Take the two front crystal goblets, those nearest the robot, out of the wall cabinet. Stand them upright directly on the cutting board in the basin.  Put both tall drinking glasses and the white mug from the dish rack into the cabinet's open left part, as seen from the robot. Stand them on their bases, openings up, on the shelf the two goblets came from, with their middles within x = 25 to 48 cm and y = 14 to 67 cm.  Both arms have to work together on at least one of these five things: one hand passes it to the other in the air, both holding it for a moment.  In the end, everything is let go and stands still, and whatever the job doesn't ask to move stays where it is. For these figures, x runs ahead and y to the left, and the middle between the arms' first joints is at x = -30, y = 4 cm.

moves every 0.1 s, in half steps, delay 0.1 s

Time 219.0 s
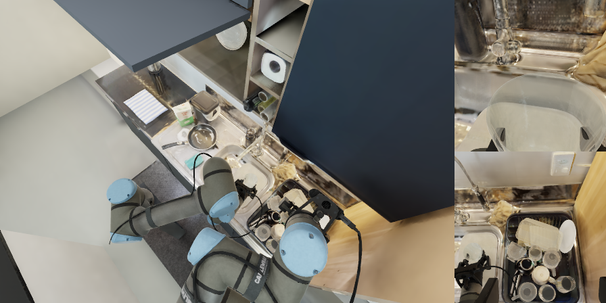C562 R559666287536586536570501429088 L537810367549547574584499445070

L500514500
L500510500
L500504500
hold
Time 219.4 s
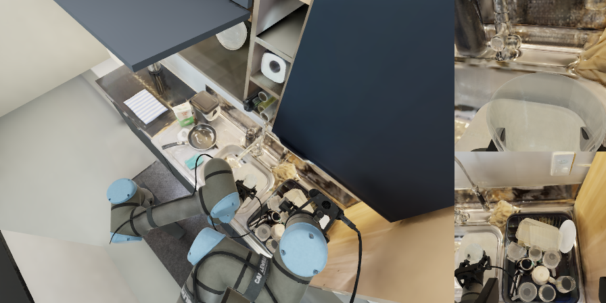C562 R559666287536586536570501429088 L537812367549547574584499445070

L500500500498500499518
L500500500498500499518
L500500500498500499518
L500498500500500500514
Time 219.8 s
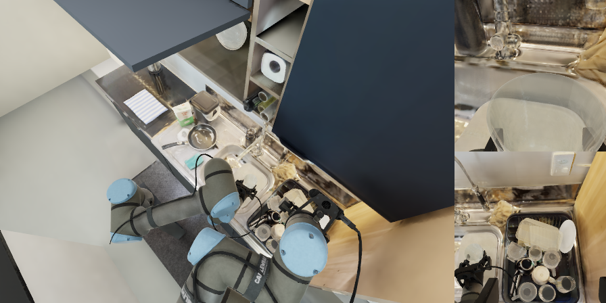C562 R559666287536586536570501429088 L537813367549547573584498445080

L495492493
L491486485
L486480479
L487480477
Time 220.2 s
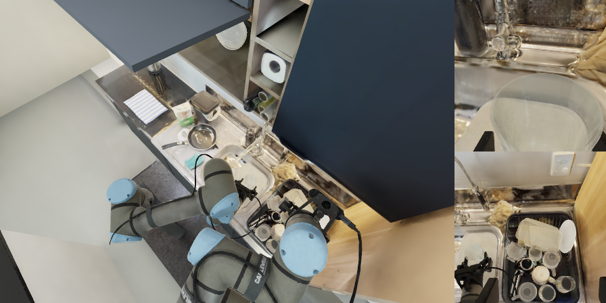C562 R559666287536586536570501429088 L536811366549547573584499445088

L486480479
L487480477
L486480479
L487480477
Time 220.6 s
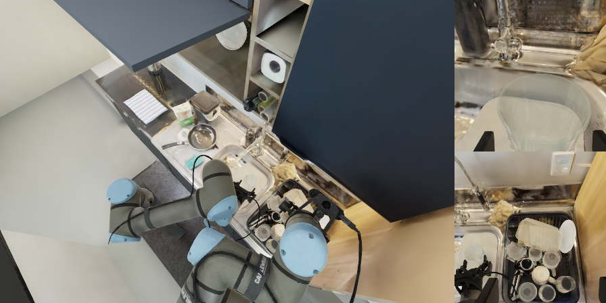C562 R559666287536586536570501429088 L533808362549547573584498445088

L486480479
L487480477
L486480479
L487480477
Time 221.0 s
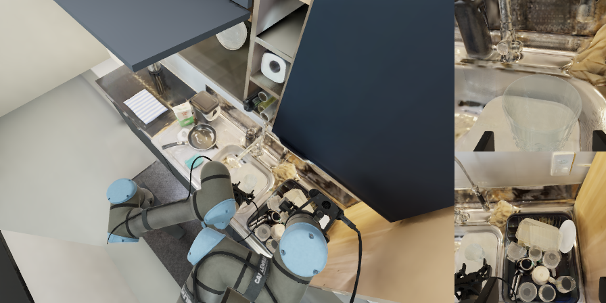C562 R559666287536586536570501429088 L531804358549547573584498445088

L491488485
L498494493
hold
hold
